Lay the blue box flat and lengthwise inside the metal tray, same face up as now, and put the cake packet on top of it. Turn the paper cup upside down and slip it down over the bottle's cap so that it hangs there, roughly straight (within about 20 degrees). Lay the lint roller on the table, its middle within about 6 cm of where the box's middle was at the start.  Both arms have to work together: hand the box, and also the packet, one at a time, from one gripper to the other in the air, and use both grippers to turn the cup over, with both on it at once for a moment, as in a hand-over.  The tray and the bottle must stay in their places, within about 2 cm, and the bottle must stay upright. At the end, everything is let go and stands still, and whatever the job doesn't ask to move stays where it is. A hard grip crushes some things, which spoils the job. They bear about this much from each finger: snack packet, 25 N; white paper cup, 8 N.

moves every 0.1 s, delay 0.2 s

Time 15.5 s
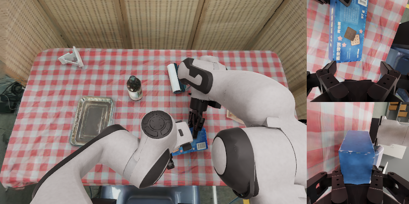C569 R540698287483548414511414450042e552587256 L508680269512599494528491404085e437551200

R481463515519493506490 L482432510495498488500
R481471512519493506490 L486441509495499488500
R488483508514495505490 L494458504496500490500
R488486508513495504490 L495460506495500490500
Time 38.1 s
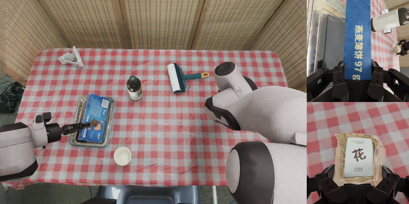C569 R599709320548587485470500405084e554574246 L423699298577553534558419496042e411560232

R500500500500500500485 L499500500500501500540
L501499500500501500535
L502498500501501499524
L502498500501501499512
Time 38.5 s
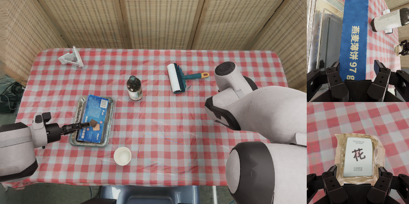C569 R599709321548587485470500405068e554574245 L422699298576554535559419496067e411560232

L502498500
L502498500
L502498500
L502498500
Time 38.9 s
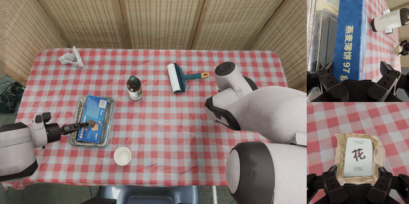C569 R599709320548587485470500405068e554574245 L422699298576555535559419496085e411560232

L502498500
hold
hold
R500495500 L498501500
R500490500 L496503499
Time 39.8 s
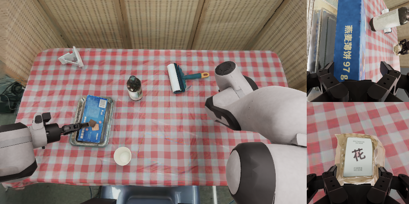C569 R600707320548586484469500405068e553573244 L422699298577554534559419495085e411560232

R472463495497486507500 L482507494
R463471491496484508500 L479502493
R457477489496482508500 L477497492
R459483490496484508500 L477495493
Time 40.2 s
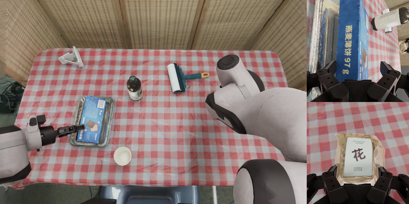C569 R597696322548587488477499403068e553567238 L418699296577554534559419495085e410560231

R455484491496483508500 L481483498496500501500
R453484492497481509500 L486471501491501503500
R457486494497483509500 L492467504490500503500
R456485494498482509500 L498458511487500505500
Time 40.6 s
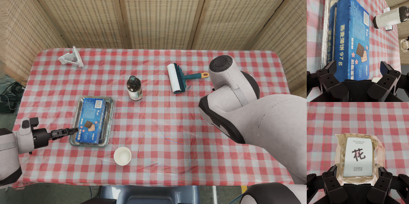C569 R585691320545589493497494400068e551562231 L412697292577555532559419496085e408559229

R455485494498482509500 L504456513485500507500
R457486494499483509500 L507460515485500507500
R455486493499482509500 L509460519484499509500
R453486493499481508500 L511462520483499510500
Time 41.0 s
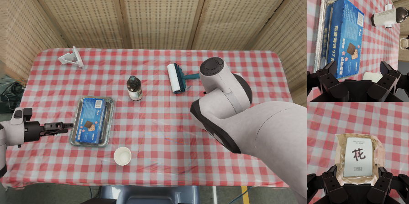C569 R573688318541591498515491402068e550559225 L411685293576561522561421505085e411555220

R456487494499482508500 L510466520484499510500
R455487494499481507500 L511466522484499510500
R454486494499480507500 L513465523484499510500
R457487494499482507500 L513467522485499509500
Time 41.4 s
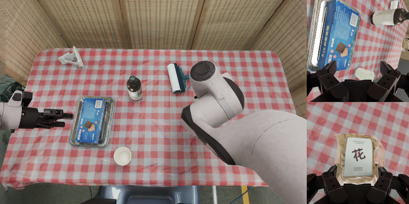C569 R562685317537593503531491405068e548557221 L414674297572569511567427515085e415552212

R455487494500481507500 L515466524484499509500
R454486494500481506500 L516465525484499510500
R457487494500482506500 L516467524485499509500
R455487494500481506500 L518467527485499510500
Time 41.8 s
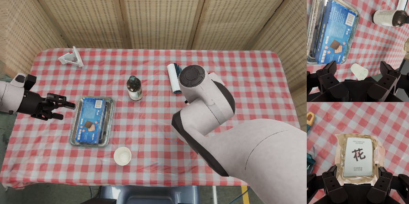C569 R548683316532594509551491414068e546555216 L418663303564577498575439527085e417552209

R454486494500480505500 L520468529484499510500
R458487495501481505500 L519473529485499510500
R456487494501481505500 L523479532484499511500
R454487494501480505500 L527483535483499512500
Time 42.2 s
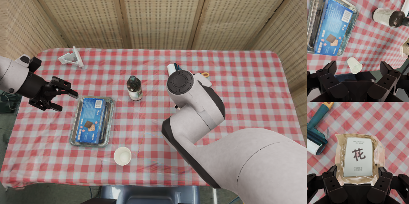C569 R536681314528595515566492426068e545554212 L423651307556582486580451536085e419552211

R458487494501482504500 L527488534484500511500
R456487494501481504500 L527503529486500511500
R453487494501480503500 L526517523486500511500
R458487495501482503500 L522523516488499509500
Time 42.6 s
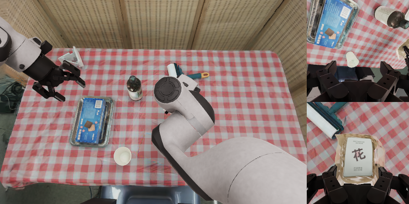C569 R524679313523595521579494440068e543553209 L430644314546585474584467542085e420553218

R456487495502481503500 L516523511491499506500
R454487495502480503500 L511518508493499505500
R460488495502481503500 L507512507495499504500
R458487495502481502500 L505506507497500503500
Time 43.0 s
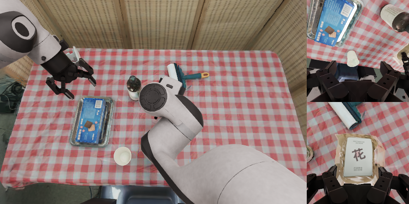C569 R511677311518595526590495456068e542553208 L436649316539585465587479545085e422556226

R456487495503480501500 L506503507
R460487496503482501500 L506501508
R457487496504481500500 L507502508
R456486498505479500500 L507502507
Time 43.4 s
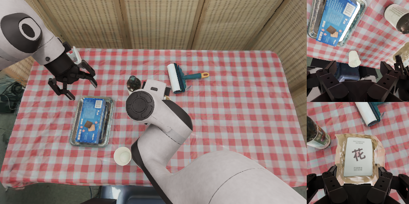C569 R499675309512595530596496473068e540553207 L435651316537585462587482546085e423557228

R460486500505481499500 L507502507
R458486501505480499500 L506503507
R456486502505479498500 L504503505
R459487503505481498500 L501502503
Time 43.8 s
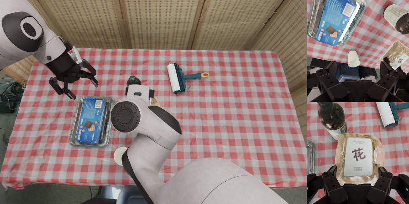C569 R486673307507593535600496491068e539553206 L436651317537585462587483546085e423557228

R455488504506480498500
R452489504506479498500
R455492505505481498500 L499498499
R452493505505481498500 L499498499
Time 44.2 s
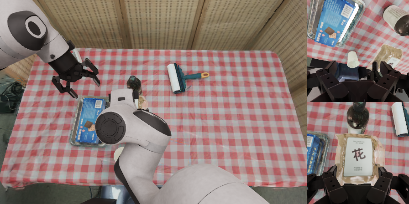C569 R477671305503592540600493507068e538553205 L437652318536585461587483546085e423558230

R451495507505481498500 L499498499
R452497508504482498500 L499499498
R463499509502487499500 L499499498
R467500509502488499500 L499499498
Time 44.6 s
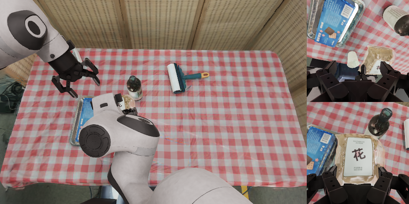C569 R464667303498589546596488526068e536553205 L437652318536585461587483546085e423558230

R470499510502489499500 L499499498
R471499509502490499500 L499499498
R472499508502491500500
R474499508502492500500
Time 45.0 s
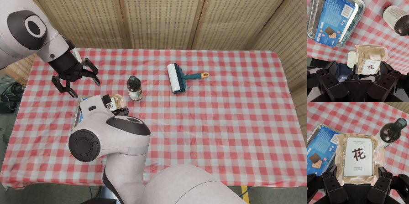C569 R457667303495587548592485535068e534554208 L437652318536585461587483546085e423558230

R476499508501492500500
R477499508501493500500
R478499508501493500500
R478499508502493500500
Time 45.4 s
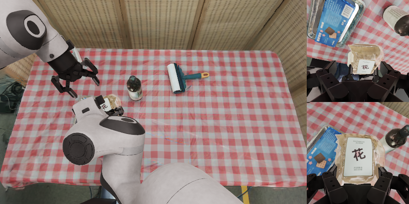C569 R453666302494587550590483541068e533554209 L437651318536585462587483546085e423558230

R481499508501494501500
R483500508500496501500
R486500509500497501500
R487500509500497501500
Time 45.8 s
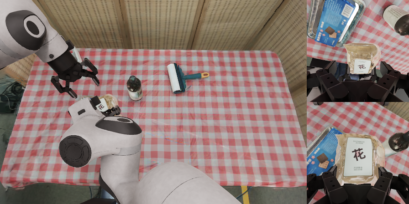C569 R451666302492586551588482544068e533555209 L437651318536585461587483546085e423558230

R487500509
R487500508
R489500508
R492501506
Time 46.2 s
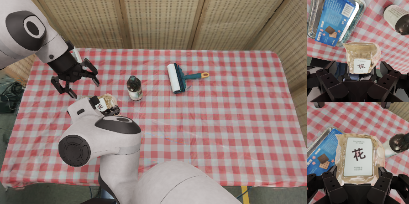C569 R450666303492586551588482545068e532555210 L437651317536585461587483546085e423558230

R496501504
hold
hold
R503498499
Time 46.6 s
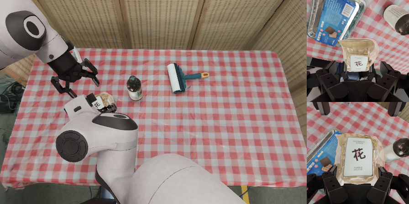C569 R447666304490586550587483546068e531556213 L437651317536585461587483546085e423558230

R503498499
R503498499
R503498499
R502498498
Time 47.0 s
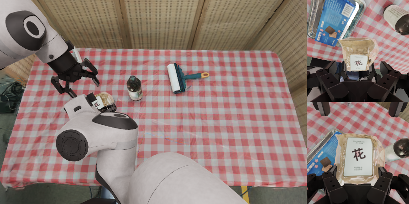C569 R447667305490586550587483546068e531556213 L437651317536585461587483546085e423558230

R502498498
R502498498
R502498498
R503498498
R503498498
R503498498
R503498498
R502499498
R502499499
hold
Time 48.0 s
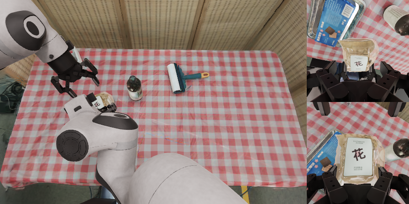C569 R447666305490586550587483546068e531556213 L437651318536585462587483546085e423558230

hold
hold
hold
hold
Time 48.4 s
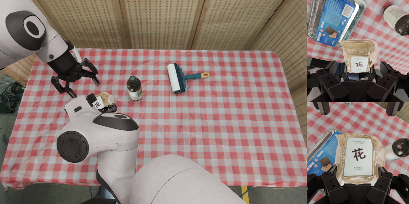C569 R447666304490586551587483546068e532556212 L437651318536585462587483546085e423558230

L502504499
L503508498500499499500
L506516495
L509523491
L512525489
L513523489
L513519490
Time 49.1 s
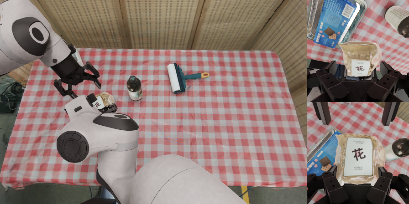C569 R447666304490586551587483546068e532556212 L438656316536585462587484546085e423558230

L511510494
L510507495
L510505497
L511505497
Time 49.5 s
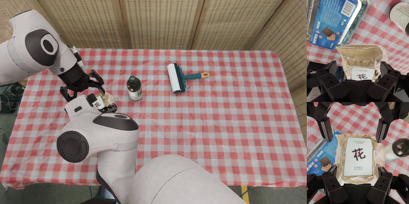C569 R447666304490586551587483546068e532556212 L440663313535585461588485546085e423558230

L511505497
L511505497
L511505497
L511505496
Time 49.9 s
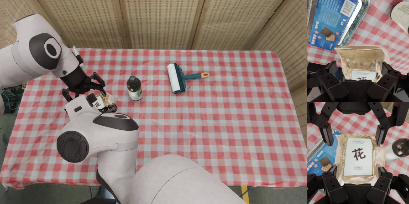C569 R447666304490586551587483546068e532556212 L440665312535585461588485546085e424558229

L510503497
L509501497
L508500498
L507499499
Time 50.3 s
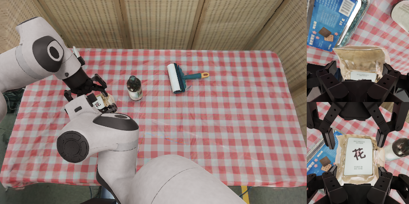C569 R447666304490586551587483546068e532556212 L441667312535585462588485546085e424558229

L507499499
L507499499
L506498500
L503498500
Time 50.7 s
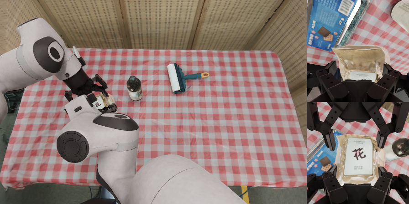C569 R447666304490586551587483546068e532556212 L442667311536585461587484546085e424558229

L501498501
hold
hold
hold
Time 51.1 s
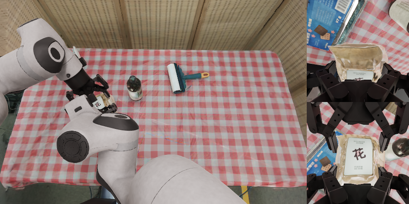C569 R448666304490586551587483546068e532556212 L444667311537585462587483547085e424557229

hold
hold
hold
L500501500500500500483
L500501500500500500483
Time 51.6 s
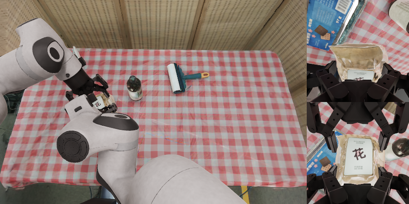C569 R448666304490586551587483546068e532556212 L443666311537585462587483547085e424557229

L500501500500500500484
hold
hold
hold
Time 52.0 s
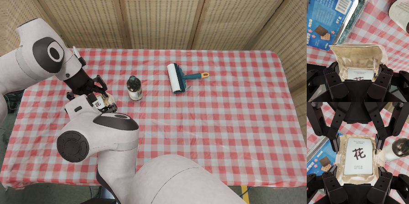C569 R448666304490586551587483546068e532556212 L443666311538585462587482547068e424557229

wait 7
R499500500500500500517
R499500500500500500517
R499500500500500500515
L499499502
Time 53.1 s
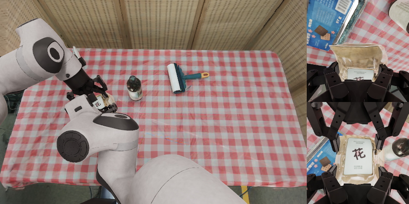C569 R447666305490586551587483546076e532556212 L443667311537585462587483547068e424557229

R501503498 L499498503
R501503498 L499498503
R501503498 L499498503
R501502498 L499498503
